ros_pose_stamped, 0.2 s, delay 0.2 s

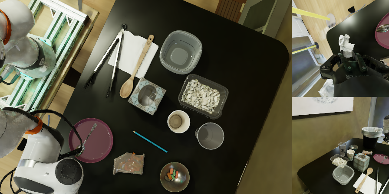R 352 -390 173, -8 -50 -86, 29 82 -50, 40. Camera 497 -5 1216, -4 7 -100, 89 46 0
pose: {position: {x: 0.3522, y: -0.3902, z: 0.1734}, orientation: {x: -0.154, y: -0.953, z: 0.260, w: 0.001}}
gripper: {position: 0.0400}

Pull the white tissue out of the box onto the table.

pose: {position: {x: 0.3531, y: -0.3974, z: 0.1094}, orientation: {x: -0.015, y: -0.958, z: 0.286, w: -0.012}}
gripper: {position: 0.0009}
